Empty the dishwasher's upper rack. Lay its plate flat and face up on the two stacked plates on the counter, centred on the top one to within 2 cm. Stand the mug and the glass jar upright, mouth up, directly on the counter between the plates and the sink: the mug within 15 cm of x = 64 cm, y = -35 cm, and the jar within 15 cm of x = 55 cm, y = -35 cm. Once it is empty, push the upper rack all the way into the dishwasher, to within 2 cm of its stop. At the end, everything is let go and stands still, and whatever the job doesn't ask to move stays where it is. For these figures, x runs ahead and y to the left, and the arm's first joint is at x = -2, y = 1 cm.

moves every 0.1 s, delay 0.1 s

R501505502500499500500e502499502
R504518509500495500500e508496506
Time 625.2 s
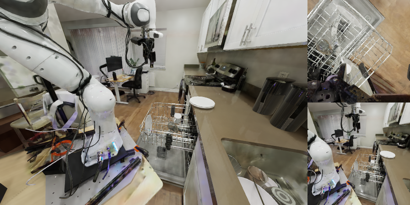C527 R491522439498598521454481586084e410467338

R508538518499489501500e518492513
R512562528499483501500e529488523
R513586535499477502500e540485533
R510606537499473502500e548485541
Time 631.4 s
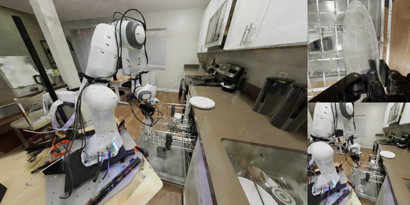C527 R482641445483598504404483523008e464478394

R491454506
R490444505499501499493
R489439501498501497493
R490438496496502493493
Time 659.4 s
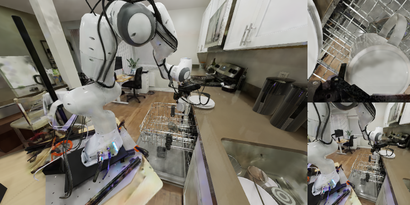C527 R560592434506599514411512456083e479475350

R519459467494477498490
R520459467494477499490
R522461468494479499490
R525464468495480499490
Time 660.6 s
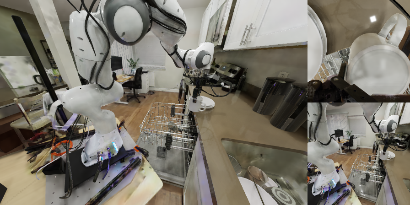C527 R576576404502600500444501417083e478476342

R548499470500493499490
R548500470499493499490
R545502472499494499490
R542505475499495499490
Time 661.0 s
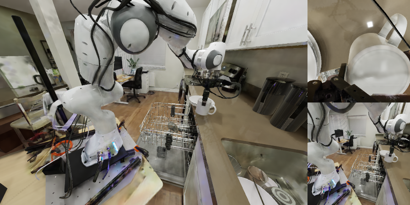C527 R586577394502600498451499413083e483480338

R536511481500496499490
R531515485
R524518491
R520519495
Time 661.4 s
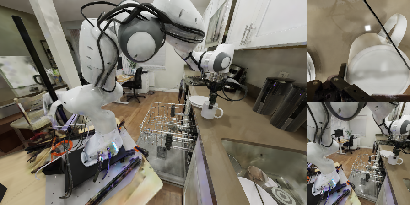C527 R592580389502600497455498411083e488485336

R517516498
R517512499
R518508499500501497490
R519505499500501496490
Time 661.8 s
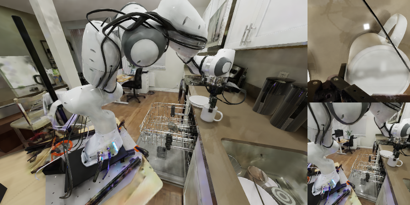C527 R592585388500600497456497410083e490487335

R519503499501502496490
R519502499501502496490
R519501499501502496490
R519501499501502496490
R518501499501502496514
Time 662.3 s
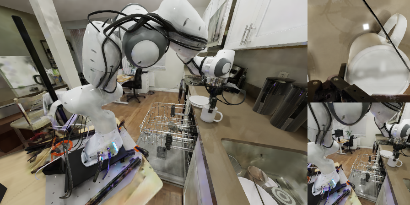C527 R593585388500600497457497410083e490488335

R516502500501502497500
R511502501
R505502501
R501503501
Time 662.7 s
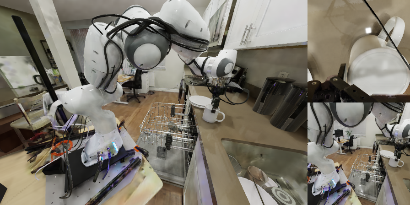C527 R597585388503600498456499410084e491489336

R498504501
R497504501
R497503501
R498502500
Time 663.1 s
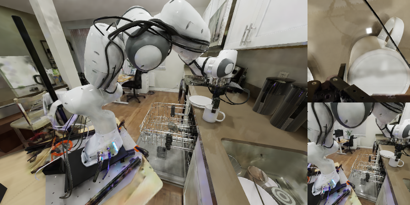C527 R598585388503600498455499411084e492489336

R498501500
R498501499
hold
R495496501
R491491503
R487485505
